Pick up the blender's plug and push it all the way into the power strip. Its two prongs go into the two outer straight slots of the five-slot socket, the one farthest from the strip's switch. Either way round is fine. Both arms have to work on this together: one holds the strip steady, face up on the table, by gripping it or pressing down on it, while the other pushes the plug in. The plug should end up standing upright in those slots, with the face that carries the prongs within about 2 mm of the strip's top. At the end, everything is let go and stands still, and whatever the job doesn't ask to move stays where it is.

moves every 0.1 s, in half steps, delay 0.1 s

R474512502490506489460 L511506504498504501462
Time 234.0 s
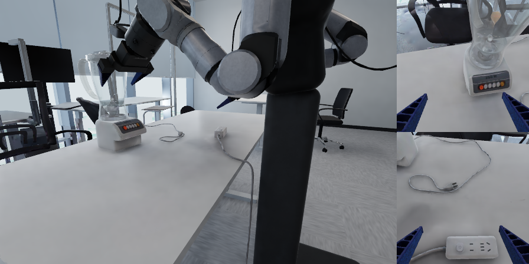C515 R524531488421555526530499595103e637472450 L434505414435558549559498580103e523500354

R446522505478512479460 L522514509496510502462
R424512509478514482460 L528518511496512502477e507494447
R426514508477514480460e385592565 L528518511497512504495e501488435
R428520509478514478470e379574584 L530520510495514503500
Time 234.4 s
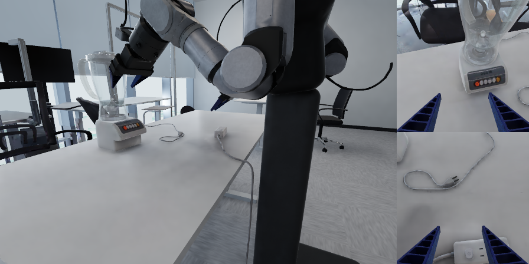C515 R516536489431568523537506593058e625485452 L437506415437558552563500577066e524500350

R428520509480510479486 L530520512496512502500
R428522505476512479500 L528516511497512504500
R430522508476514479500e370520570 L530518510496512502500e500486455
R433520509478516479500e384504572 L530518510496512502500e494484452
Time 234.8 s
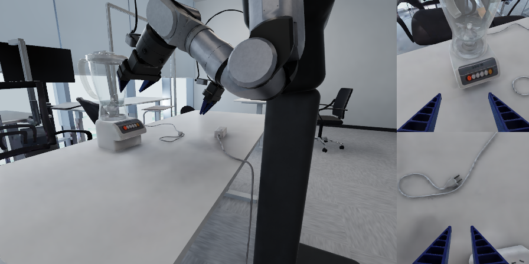C515 R501542490448584514550517585028e596498466 L443510418441558556571504571066e527498342

R441524512485516479500 L530520510496512502500
R452524506493522486500 L530518510496512502500
R462522505500528491500e445492516 L530518510496512502500
R473524500504530494500e463492516 L530518510496512502500
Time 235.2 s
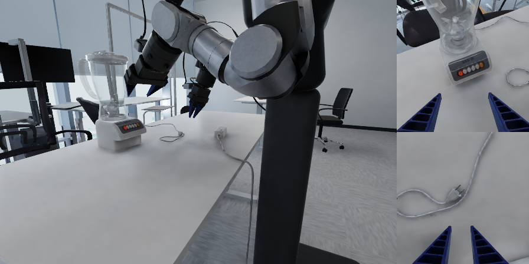C515 R490547491460591513565518574028e576498474 L449514420444558560576507564066e528496336

R477522507511532495500 L530518510496512502500
R479522497512532496500 L530518510496512502500
R478522496510532497500e460492496 L530518510496512502500
R479524497509532496500e455488505 L530518512496512502500
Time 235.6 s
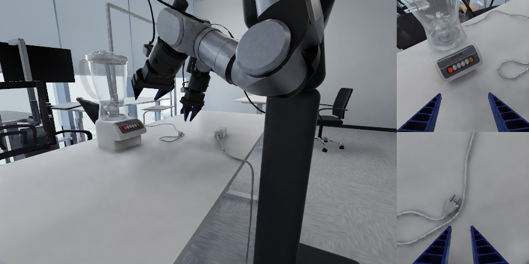C515 R486551493467591527580511559028e569497473 L454517422448558562581509558066e530495333

R479522506513532495500 L529518512496512502500
R479522499511532495500 L528520511496512502500
R481524498509532496500e442480491 L529520508496512502500
R488514499505518497500e464482514 L518514504498506501500
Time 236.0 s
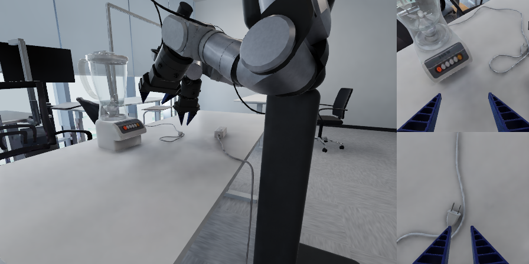C515 R481556493480589542594506533028e558495470 L460520425453559566586513550066e532494331

R491510504507514496500 L515512504498506501500
R490512507510522497500 L518514504496508502500e497494490
R487514497507520496500 L518514504496508500500
R494508501504510498500e471480517 L510508502
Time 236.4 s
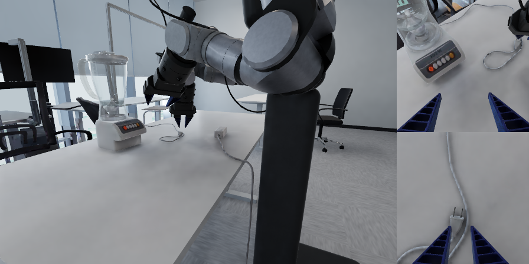C515 R479559493488586549598502520028e550491470 L463523426456559567588514545066e532493329

R493506504502510499500e474480524 L508506503
R494504510507510496500 L511508504498504501500
R491506500505510497500 L511508504
R491506500504512500500 L510510502498504501500
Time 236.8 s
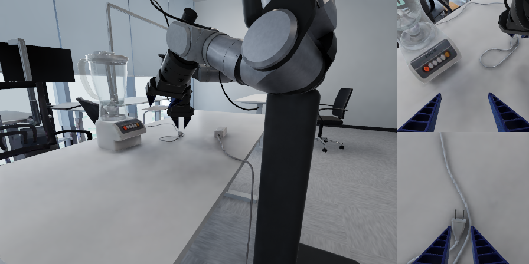C515 R478560493494585552599501511028e544487471 L465524426457560567589515543066e532493329

R492506502504512500500e466474504 L511508504498506501500
R494506501504510498500e467472510 L510508502
R496498509 L505504502
R497498504 L502504499
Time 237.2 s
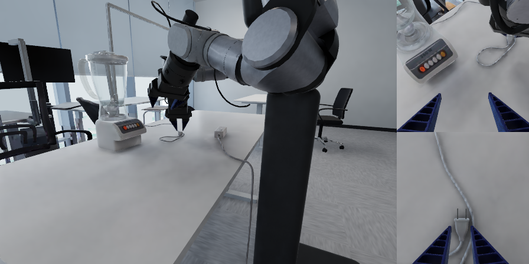C515 R477562493498584554600500503028e539483470 L467525427458560568590516541066e533493328

hold
hold
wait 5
R500506500
R500510500498500501500
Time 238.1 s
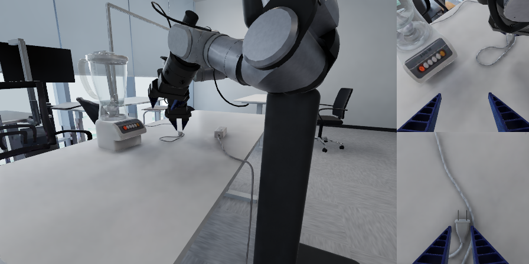C515 R476562494498584555600500503028e538483470 L467525427459560568590516541066e533493328

R503510501
R505512502497502499500e494492514
R506514504e490488516
R499504512
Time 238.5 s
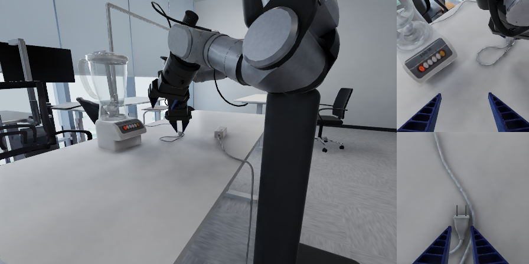C515 R477564492499585552600500502028e537482471 L467525427459560568590516541066e533493328

R500508504
R502510504
R501508502
R501508502e491490509
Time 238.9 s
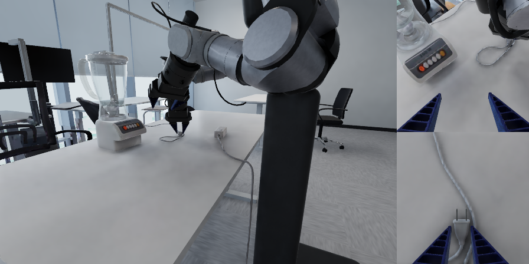C515 R477566493499585553600500503028e536481472 L467525427459560568590516541066e533493328

R500510500e488488508
R500504509
R501504506
R500506504
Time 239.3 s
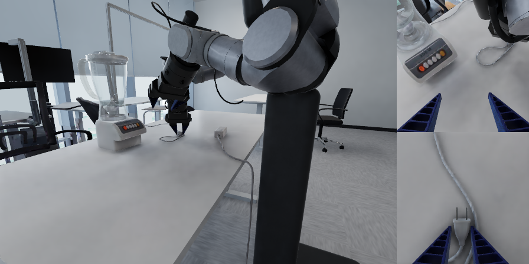C515 R477568493499585553600500503027e535480472 L467525427459560568590516541066e533493328

R501508502
R502508499
R500500500
hold
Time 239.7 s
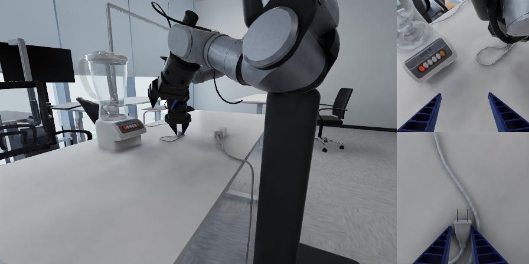C515 R476568494499584554600500503027e534479472 L467525427459560568590516541066e533493328

hold
hold
R504502503
R501502502502500499473
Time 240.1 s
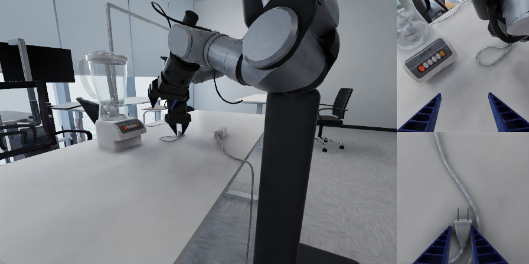C515 R476568493498585553600500503027e534479472 L467525427459560568590516541066e533493328

R501500502502500499473
R500500500500500500480
R500500500500500500480
R500500500500500500480
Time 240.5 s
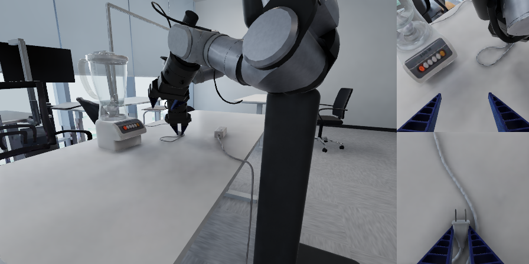C515 R476568494499585553600500503020e535479472 L467525427459560568590516541066e533493328

hold
hold
hold
R504482500497500499490 L524510517501510497500
R509462500494502501490 L547522535502522495500
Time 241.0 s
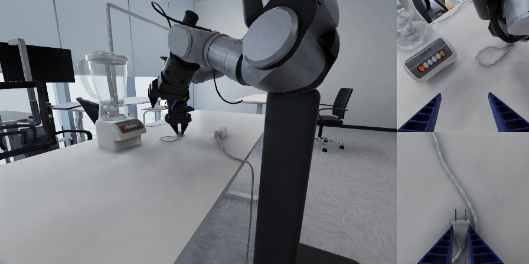C515 R477567494499585553600499503020e535479473 L468526427460561569591516539066e532493328

R504470503 L533516526501516497500
R513478500487502505490 L530516525501514497500
R531474500477504503490 L545520536503522496500
R521480507486504503490e525496554 L530514525501516497500
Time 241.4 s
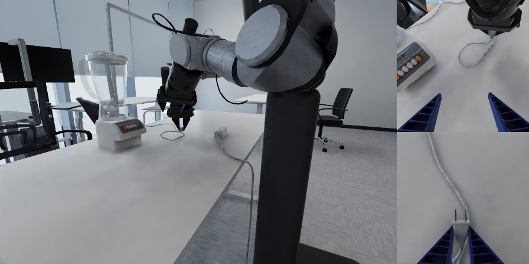C515 R480561494499589546600500501020e540481481 L476530434471561574596513527066e530492327

R522484500480504505490e531492556 L530516525501514497500
R536478504471504505490 L546522537502522495500
R530484510481504503490 L533516526500516496500
R528486502479504504490 L530514525501514497500
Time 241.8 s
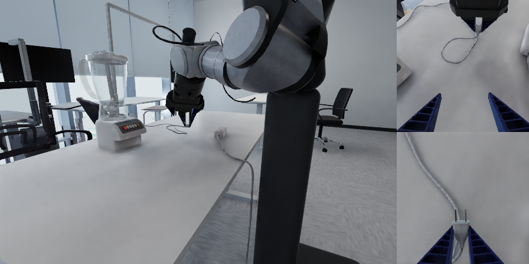C515 R486558494499595532600502497020e548481492 L484534439482561577598510515066e526492328

R539482498469506505490 L547522535502520495500
R529484512481506503490 L532516524500514496500
R527484504480504505490 L529514526501514497500
R540480500470506506490e560488544 L542520539503520496500
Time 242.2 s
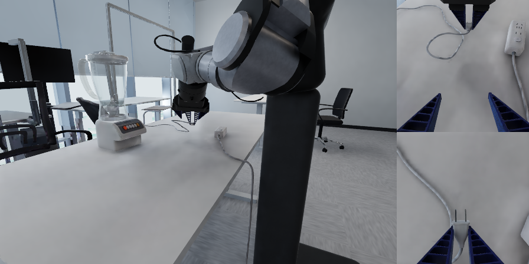C515 R493555494497599514600504493020e558481500 L492538445493561579600507503066e522493330

R530486512481506503490e541484537 L530516529501514497500
R526488507481504503490 L528514533501510497500
R536484500470506506490 L539518546501514497500
R531490513481506503490 L531514534501510497500
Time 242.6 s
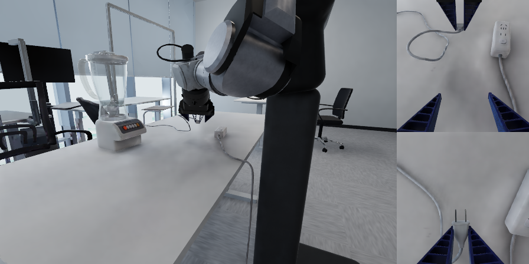C515 R500552494495600495599505489020e567479506 L499542452503560580600505493066e519495335

R529494508481506503490 L526514534502508499500
R537494502470506506490 L533518548502510499500
R533498512479506504490 L526512538499506498500
R532500511480506501490 L523514537499506498500
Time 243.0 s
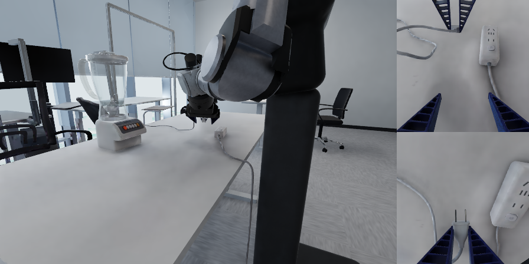C515 R507551495491597478599505485020e577479509 L506545460509560580599503486066e518497342

R538498503470506504490 L533518548501508497500
R533502512480508501490 L526512538502506499500
R531502509480508501490 L526514538500506500500
R538498503471508505490 L533520548500508500500
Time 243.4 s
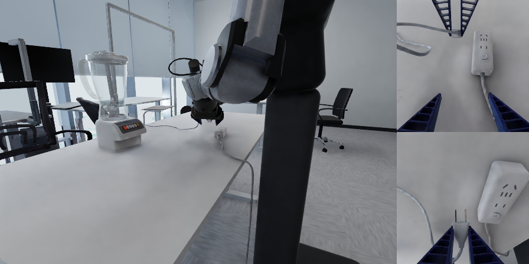C515 R513551496489593465598504481020e583478509 L511548466513560579598502482066e519499349

R535502512480508501490 L526512538502506499500
R531502509480506501490 L522514534501506497500e475496530
R530498505477504503490 L525516541501508497500e470496538
R535502507478508500490 L526514538500508500500
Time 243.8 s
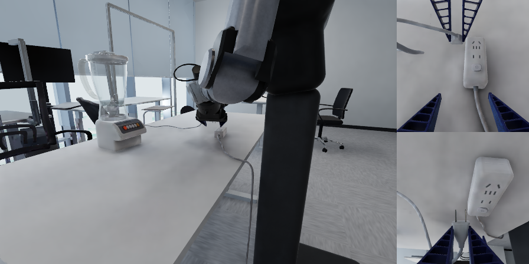C515 R520550496484584447597504477020e587478509 L517552476518559579597501477066e517499357

R518500504489504501490 L515508521
R515502504491504500490 L512506519
R514498502487502502490 L511506521500504500500e474492520
R517500503489502501490e502490508 L513504522e468490521
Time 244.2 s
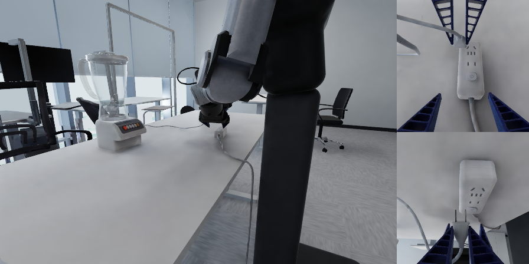C515 R524550497482578440596502474020e588478509 L521554481521559578597500474066e516499362

R512500501491502500490e503490510 L507506514
R511502504494502501490 L511504512500502500500
R507500501494502501490 L506500513
R510500502 L505500511500502500500e478492513
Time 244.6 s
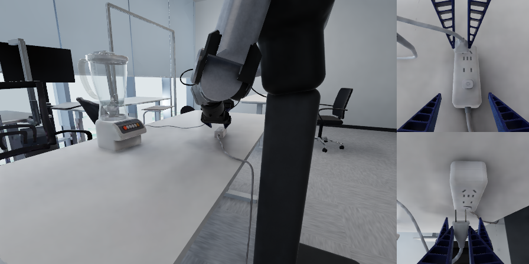C515 R527550497480574435596501472020e589477510 L523555483522559578596500473066e512498365

R507498501496502500490 L506500513e475490513
R507498501494502501490 L505502511501504502500
R507500501 L504502509
L503500505
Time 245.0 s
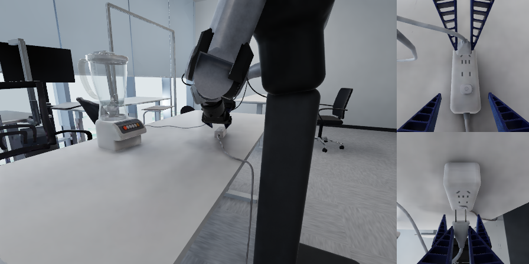C515 R529550497480571433596500471020e589477510 L524556485523559577596500471066e509497368

Re497492508 L502498504
Re497492508 L502496504
L499496503
L499496503
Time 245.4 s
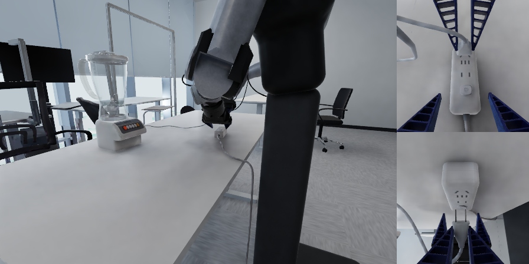C515 R529550497479571433596500471020e589476511 L525556485523559577596500471066e509497368

hold
hold
hold
hold
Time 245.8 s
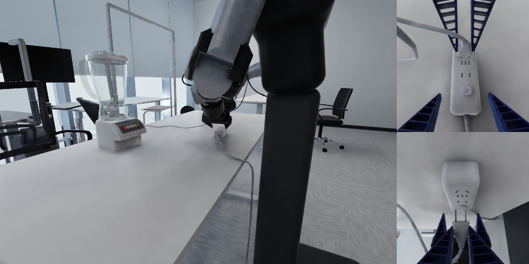C515 R529550497479571433596500471020e589476511 L525556486523559577596501471066e509497368

hold
hold
R500506496497500499490 L501512502
R501512493498500496490 L504524503
R504512489 L504528500
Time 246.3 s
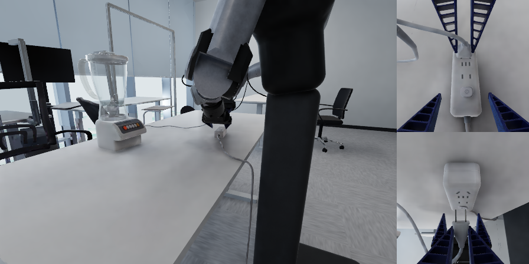C515 R529550497480571432596500471020e588476511 L525557486523558578596500471066e509497369

R503508492 L502516499
R502508495 L500514500e483494506
R503508496 L500514500e481492507
R504508498 L498518496
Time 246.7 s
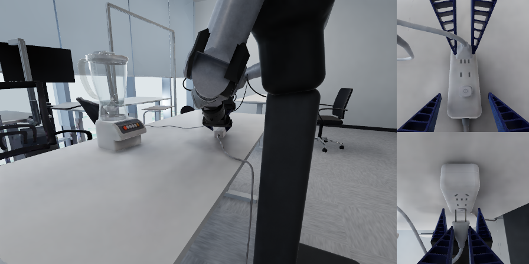C515 R529552496480571432596499471020e588477510 L525560487523558578596500471066e508496370

R502508499 L501516497
R502508499 L501514497
R501506497e494494505 L499514498
R501506497e495492507 L500512500
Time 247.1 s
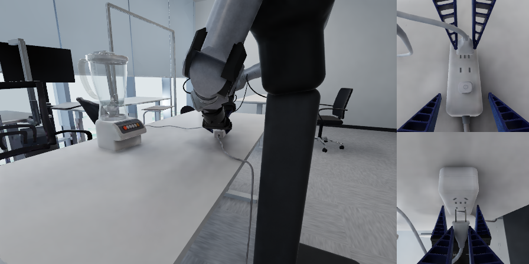C515 R529553495480571432596499471020e587477510 L525563486523559578596500471066e507496371

R504504503 L500508500
Le487494502
Le487494502
L498502496
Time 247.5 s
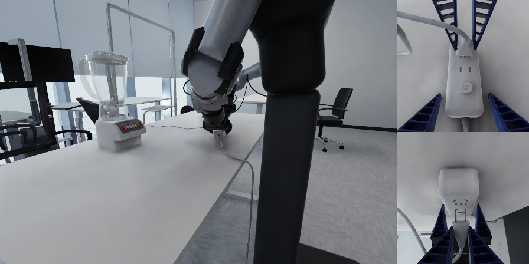C515 R529553495480571432596499471020e587476511 L525564487523558578596500471066e507495372

L498502496
hold
hold
L502500499500500500466
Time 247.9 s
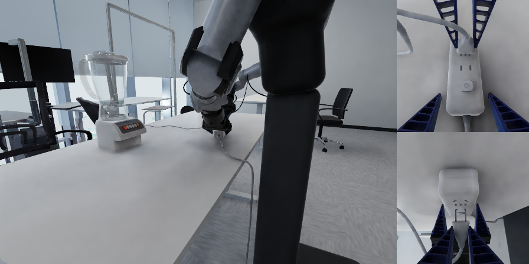C515 R529553496480571432596499471020e587476511 L525564486523559577596500471066e506495372

L500500500500500500466
L500500500500500500480
L500500500500500500487
L500500500500500500487
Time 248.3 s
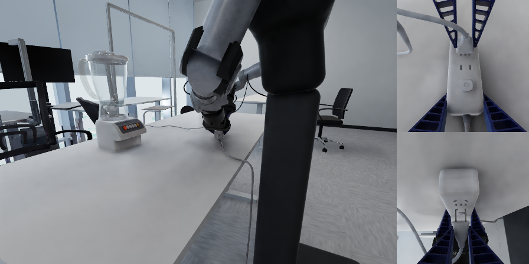C515 R529553496480571432596499471020e587476511 L525564486523559577596500471045e506495372

L500500500500500500487
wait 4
R500504500
R500508500
R499508498
R498506496
R498506496
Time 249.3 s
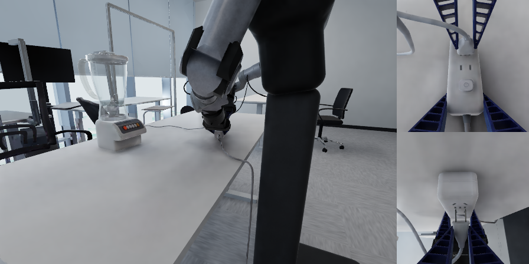C515 R529554496480571432596499471020e587477511 L525564486523559577596500471045e506495372

R497506495
R497506499
R498506501
R500506500
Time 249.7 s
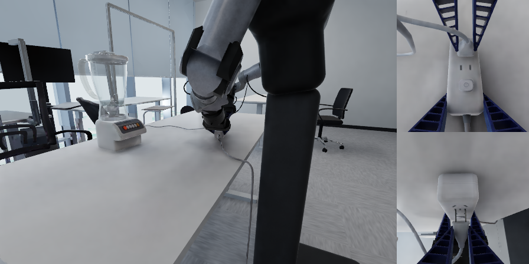C515 R529555496480571432596499471020e586477511 L525564486523559577596500471045e506495372

R499504498
hold
hold
R501502502499500498509
R501502506
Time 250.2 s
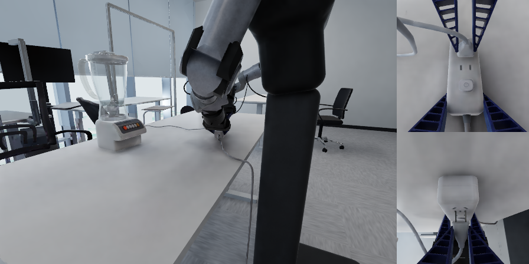C515 R529556496481571432596499471020e586477511 L525564486523559577596500471045e506495372

R503502510
R504502512
R504504512
R502504508
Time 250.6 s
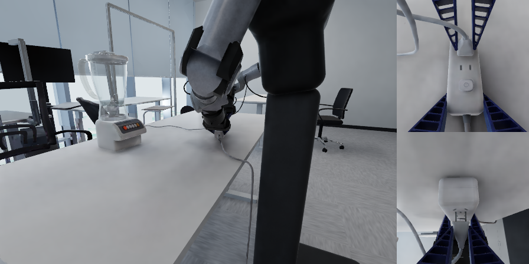C515 R529556497481570431596498471021e584477511 L525564486523559577596500471045e506495372

R503502505
R502502504
hold
hold
